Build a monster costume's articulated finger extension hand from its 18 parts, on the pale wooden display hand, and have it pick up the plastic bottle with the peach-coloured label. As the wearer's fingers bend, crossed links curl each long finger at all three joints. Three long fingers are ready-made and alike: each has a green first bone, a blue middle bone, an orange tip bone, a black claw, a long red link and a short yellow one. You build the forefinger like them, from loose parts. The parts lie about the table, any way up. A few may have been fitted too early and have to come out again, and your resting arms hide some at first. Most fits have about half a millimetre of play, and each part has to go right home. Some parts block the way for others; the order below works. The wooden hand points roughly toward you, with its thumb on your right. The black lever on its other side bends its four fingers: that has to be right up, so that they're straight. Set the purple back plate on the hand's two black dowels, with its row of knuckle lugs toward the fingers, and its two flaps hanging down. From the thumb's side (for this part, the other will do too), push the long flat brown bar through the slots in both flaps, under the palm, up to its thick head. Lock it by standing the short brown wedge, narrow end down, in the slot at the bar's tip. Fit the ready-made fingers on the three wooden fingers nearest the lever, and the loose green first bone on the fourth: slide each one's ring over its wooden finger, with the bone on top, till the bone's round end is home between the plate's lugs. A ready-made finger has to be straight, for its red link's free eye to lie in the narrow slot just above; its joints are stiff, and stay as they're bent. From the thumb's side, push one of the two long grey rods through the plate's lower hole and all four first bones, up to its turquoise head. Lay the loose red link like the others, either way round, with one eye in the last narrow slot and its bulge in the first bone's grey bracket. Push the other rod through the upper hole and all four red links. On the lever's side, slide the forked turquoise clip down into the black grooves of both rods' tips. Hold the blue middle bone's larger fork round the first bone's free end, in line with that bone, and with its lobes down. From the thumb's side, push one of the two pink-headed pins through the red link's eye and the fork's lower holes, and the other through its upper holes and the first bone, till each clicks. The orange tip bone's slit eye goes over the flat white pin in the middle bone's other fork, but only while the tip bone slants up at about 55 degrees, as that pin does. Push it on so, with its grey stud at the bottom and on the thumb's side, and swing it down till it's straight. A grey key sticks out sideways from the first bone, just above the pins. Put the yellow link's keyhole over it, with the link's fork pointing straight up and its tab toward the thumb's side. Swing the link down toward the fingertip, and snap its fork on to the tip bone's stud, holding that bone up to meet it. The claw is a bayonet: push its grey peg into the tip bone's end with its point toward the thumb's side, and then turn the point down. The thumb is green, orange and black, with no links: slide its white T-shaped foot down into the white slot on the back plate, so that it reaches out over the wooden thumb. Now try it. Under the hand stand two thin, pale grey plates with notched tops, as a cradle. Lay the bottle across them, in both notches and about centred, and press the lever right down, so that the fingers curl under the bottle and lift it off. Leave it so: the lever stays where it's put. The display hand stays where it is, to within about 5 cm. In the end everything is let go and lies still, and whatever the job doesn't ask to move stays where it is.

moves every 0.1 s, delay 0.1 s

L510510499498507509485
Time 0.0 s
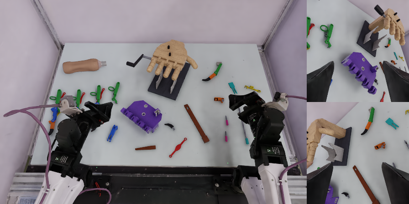C559 R576686360500526596573566482087 L444688356518516597577436496086

L519520499495514519485
L528530497494522529471
L533535494494528534481
L534531490498532536469
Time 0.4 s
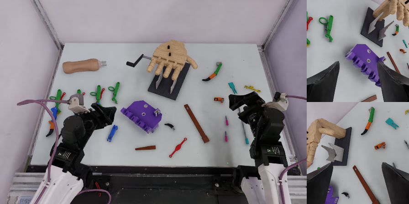C559 R576686360500526596573566482087 L449696356526527593585449491060

L534526488501534536481
L532520487504535534484
L529516488505534531500
L523509490507530525500
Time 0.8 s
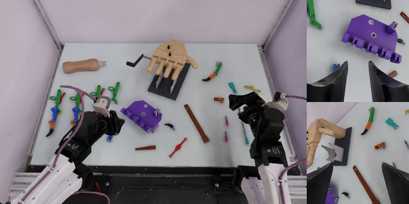C559 R576686360500526596573566482087 L459709351542545578591479463034

L520506491507527521500
L513497495507519513500
L509491499506512506500
L505487502505507502500
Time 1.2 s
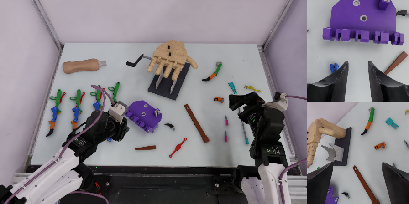C559 R576686360500526596573566482087 L464716348549555568582497442033

L505486503505504500500
L505486503504503499500
L505487503504502498500
L504488503503502498500
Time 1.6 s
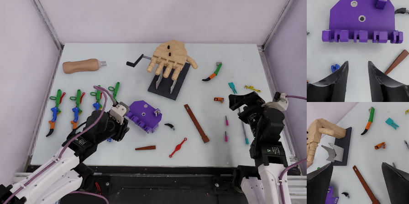C559 R576686360500526596573566482087 L464715348550554567580500440033

L502493501
L502495501
L501497500
hold
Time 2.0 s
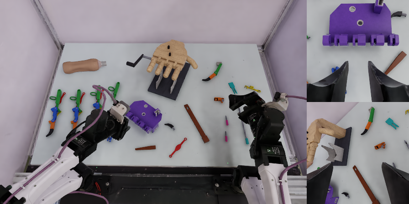C559 R576686360500526596573566482087 L465713348552553567579500438033

hold
hold
hold
hold
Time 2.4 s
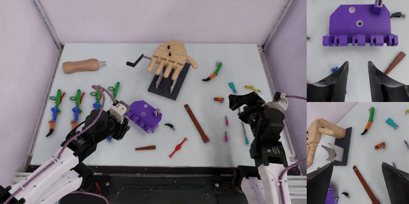C559 R576686360500526596573566482087 L465712348553552567578500438033

hold
L506504508
L512508514501500499500
L512507515
L514507516
L513504515503500498500
L514500515505500497500
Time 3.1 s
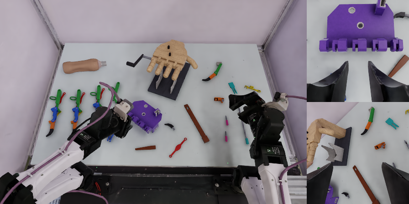C559 R576686360500526596573566482087 L468716352552554566578500438033

L510502513504499497500
L509502511503499498500
L507502509503498498500
L506505508
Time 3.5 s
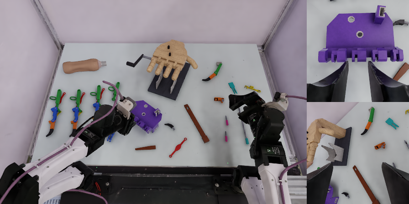C559 R576686360500526596573566482087 L471716355554552567578500437033

L505505507
L504507506
L503509505
L502508503
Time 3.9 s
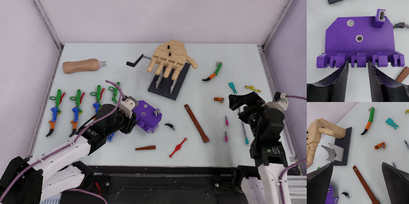C559 R576686360500526596573566482087 L473717357554551567577501437033

L501508501
L499507500
L499508499
L498510498
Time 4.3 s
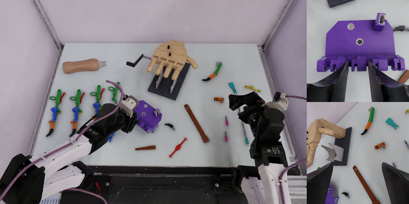C559 R576686360500526596573566482087 L473717358555549568577501437033

L498510498
L498510497
L498508497
L498505498
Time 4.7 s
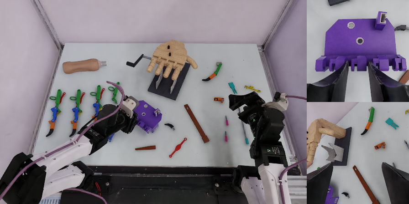C559 R576686360500526596573566482087 L473718357554550568578501438033

hold
L500501500499500500467
L499501500499501500467
L499501500499501501474
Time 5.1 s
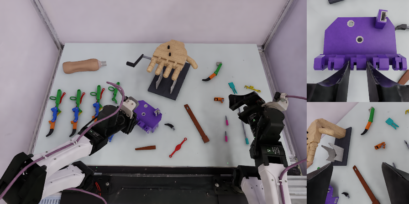C559 R576686360500526596573566482087 L473719357554550568579500438026

L500501500499501501474
L500501499499501501474
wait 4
L500489499
L500478499
L499470499
L499464499
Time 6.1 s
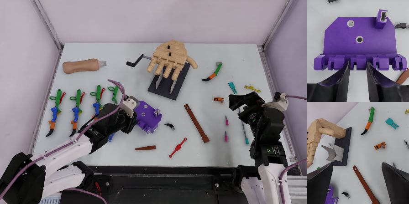C559 R576686360500526596573566482087 L473718357553553566578500438026

L501466502504500497490
L501473503505499497490
L502481504505499497490
L502483505505499497490
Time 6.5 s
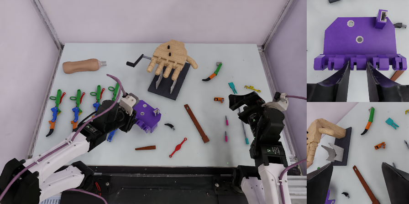C559 R576686360500526596573566482087 L472714356552555565578500437026

L503480506506500496490
L504479507507500496490
L504480507507500496490
L504483507506499496490
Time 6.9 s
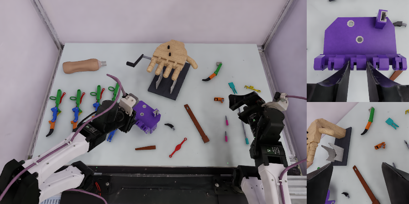C559 R576686360500526596573566482087 L472713355552555565578500437026

L503489505504499497490
L502494504503499498490
L501496503
L501497503
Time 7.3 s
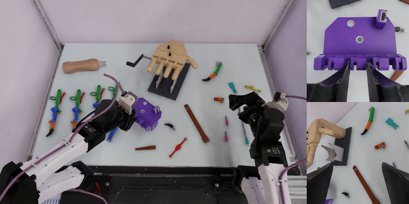C559 R576686360500526596573566482087 L473710356554552567578500437026

L501498501
L500500500
hold
hold
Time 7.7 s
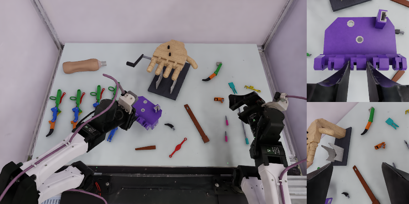C559 R576686360500526596573566482087 L473709357554550568578500438026

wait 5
L500502499
L500502499
hold
L499502500
L504490503
L508478507
L515457511499499501490
L520444514498498501490
L520441510496497502490
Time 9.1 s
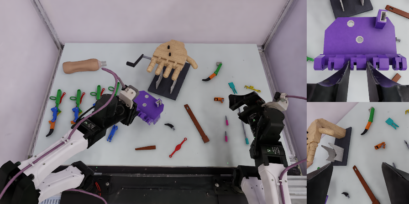C559 R576686360500526596573566482087 L476699360554547570579500438026

L517445506494496504490
L513450503493495506490
L512452503492494506490
L513456511492493506490
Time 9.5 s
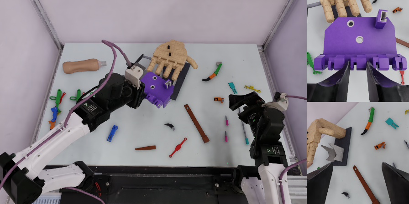C559 R576686360500526596573566482087 L485674365555543572580500440026

L515460519492491506490
L515477527492490507490
L515492530492490507490
L513503531492491507490
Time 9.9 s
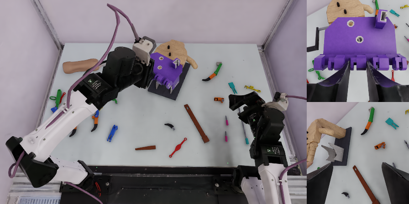C559 R576686360500526596573566482087 L492656372550544575584498445026

L507508521493493506490
L507509525495493505490
L507511528496493504490
L511509538497492503490
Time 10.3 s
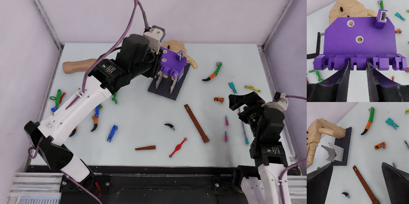C559 R576686360500526596573566482087 L498655381544548576587499450026

L508511532498493503490
L504516534497493504490
L502517534497492503490
L504512538499492502490
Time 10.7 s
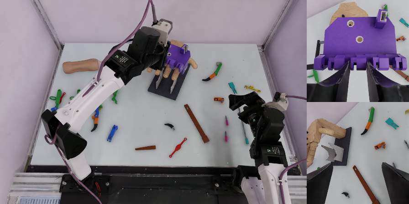C559 R576686360500526596573566482087 L503658390540550577589499455026

L501512529499493502490
L500515525498494503490
L499512522499495502490
L499508523500495501490
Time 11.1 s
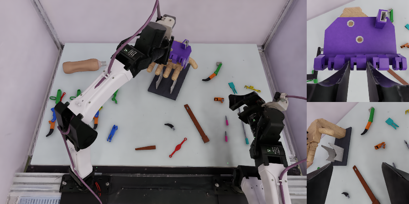C559 R576686360500526596573566482087 L506661399536550579591500459026

L497510521499495501490
L497509517499495501490
L497507515499496501490
L497507513500496501490
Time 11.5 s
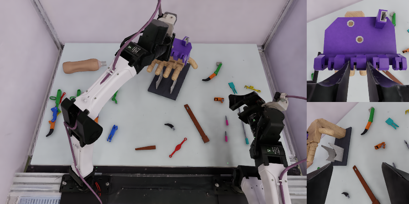C559 R576686360500526596573566482087 L507662403534550580592499461026

L497507513500496502490
L496509514499496502490
L497509516499496502490
L496509515499496502490
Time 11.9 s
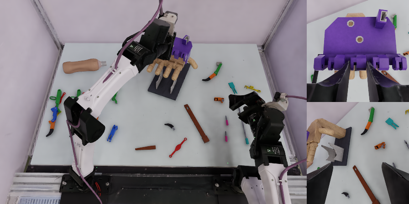C559 R576686360500526596573566482087 L508663405533550580593499462026

L494509511499497502490
L494508507499497502490
L494507505499498502490
L494506505499498502490
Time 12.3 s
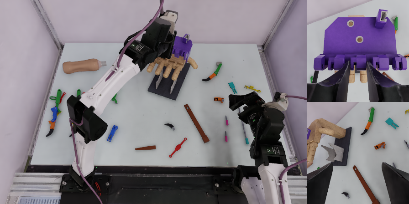C559 R576686360500526596573566482087 L508664407532550581593499463026

L494506505499498502490
L494507505499498502490
L494506504499498502490
L496506503
L498506502
L500505500
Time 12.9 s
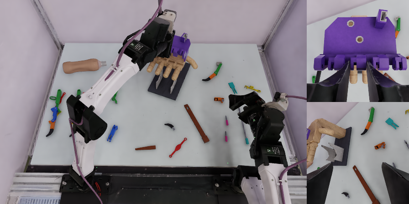C559 R576686360500526596573566482087 L506664409530550581594500465026

L500504499
L500501499
hold
hold
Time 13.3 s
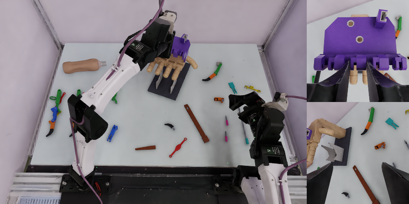C559 R576686360500526596573566482087 L506665409530550581594500465026

L500502498
L500505498
L500507498
L500506498
L501498499
L500494498
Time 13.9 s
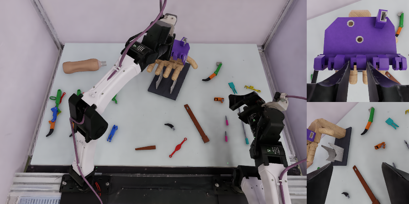C559 R576686360500526596573566482087 L507669409529553580594501465026

L500493498
L500493498
L500493498
L499493498
L499492498
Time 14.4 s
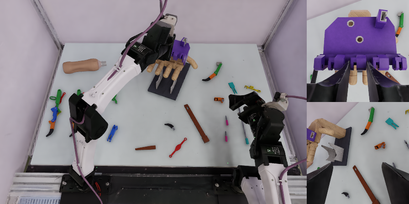C559 R576686360500526596573566482087 L507670409529553580594501465026

L499490497
L499488498
L499489498
L499491499
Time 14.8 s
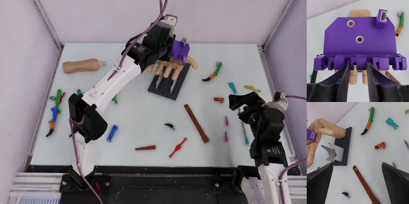C559 R576686360500526596573566482087 L507669409529552580594501465026

L500495500
hold
L502503501
L503503501
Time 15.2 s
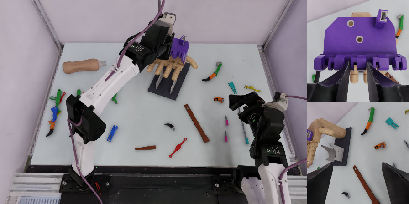C559 R576686360500527596573566482087 L506667408529551581594501466026

L503503501
L503503501
L502503501
L502503501
L502503501
L503503500
L503503500
L502503501
L501503501
L501502501
L501502501
L501502501
L501505501
L502507501
L502510502
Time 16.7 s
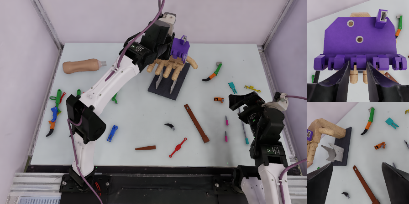C559 R576686360500527596573566482087 L506667408530550581594500465026

L502513502
L501517501
L500519500
L499516499
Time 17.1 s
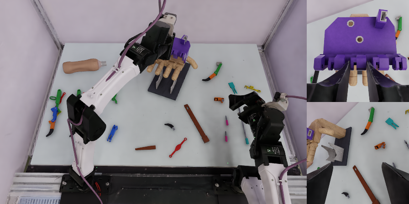C559 R576686360500527596573566482087 L507668409530550581594500465026

L498513499
L498510499
L498508498
L497508498
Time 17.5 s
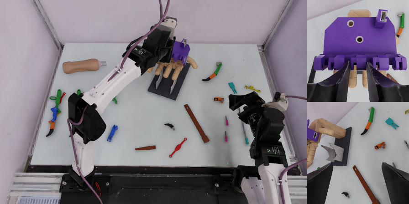C559 R576686360500527596573566482087 L507673410529551581594501465026

L497506497
L497504497
L496502496
L495504495
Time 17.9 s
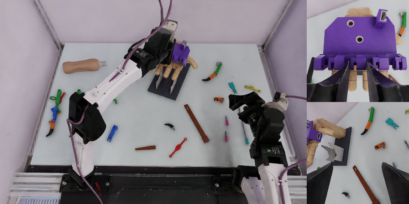C559 R576686360500527596573566482087 L507676410529551581594501465026

L496507495
L497509495
L497509495
L496511495
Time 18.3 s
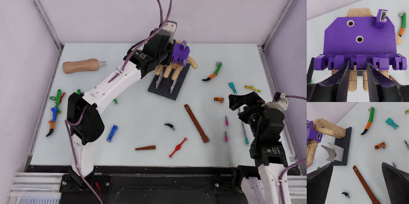C559 R576686360500527596573566482087 L507676410530549582594501465026

L496514496
L496515496
L497517496497499500490
L497519496497499500490
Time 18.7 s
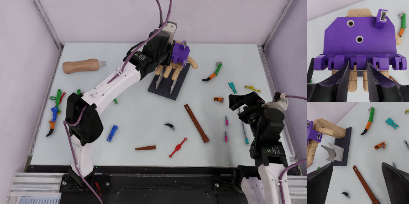C559 R576686360500527596573566482087 L507676410531548582593501464026

L497519496496499500490
L498519496496499500490
L498519496495499501490
L498519496495499501490
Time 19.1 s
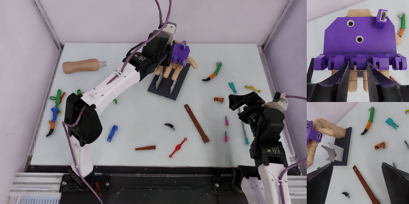C559 R576686360500527596573566482087 L507676410531547582593501464026

L498519496495499501490
L498519496495499501490
L498518496496499501490
L500500500500500500490
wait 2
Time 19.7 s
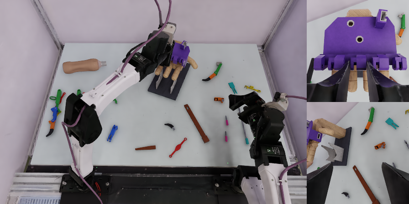C559 R576686360500527596573566482087 L507676410531547583593501464026

hold
L499499498499499500490
L498497496497499501490
L497495495496499501490
L496493493495498501490
L495494493496498501490
L496495493497499500490
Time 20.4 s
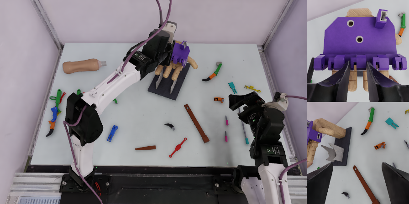C559 R576686360500527596573566482087 L507676410531549582593501465026

L496498495
L496498496
L497498496
L497498496
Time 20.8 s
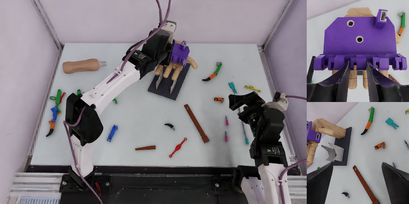C559 R576686360500527596573566482087 L507675409530550581594501465026

L497497497
L497496498
L498495498
L499494499
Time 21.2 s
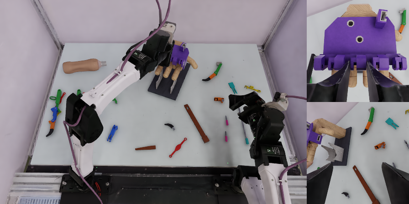C559 R576686360500527596573566482087 L506677408530552580594501465026

L499493499
L499493500
L499494499
L499494500
L499495500
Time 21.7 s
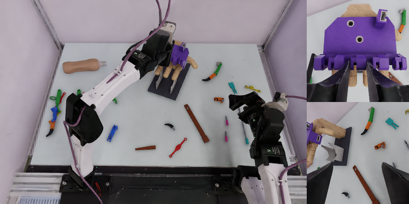C559 R576686360500527596573566482087 L506676408530552580594500465026

L499495500
L499495500
L499495500
L499496500
L500496500
L500497500
hold
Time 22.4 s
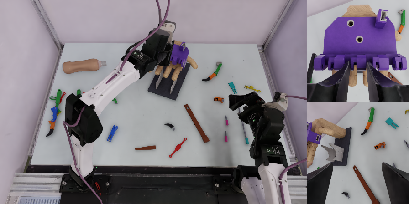C559 R576686360500527596573566482087 L506675408530551581594500465026

hold
L500503501
L500505501
L500508501
L500510501
L500513501
L500516501
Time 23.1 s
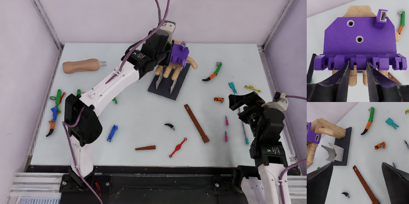C559 R576686360500527596573566482087 L506675408530550581594500465026

L500516501
L501517501
L501517501
L501518501
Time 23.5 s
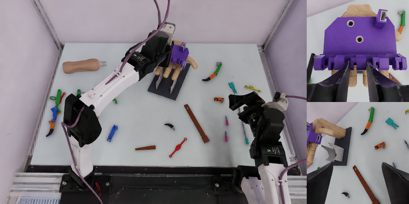C559 R576686360500527596573566482087 L506677408530550581594500465026

L500518501
L500517500
L500515500
L500513500
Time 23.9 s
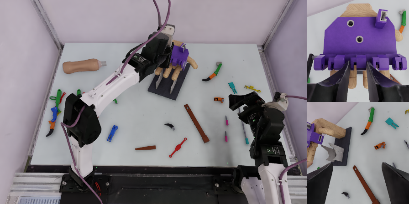C559 R576686360500527596573566482087 L506678408530550581594500465026

L499512500
L499511500
L500511499
L500510499
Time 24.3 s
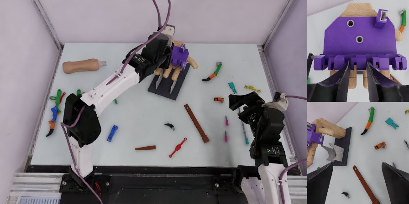C559 R576686360500527596573566482087 L506679408530550581594500465026

L500508499
L499505500
L499505500
L499505500
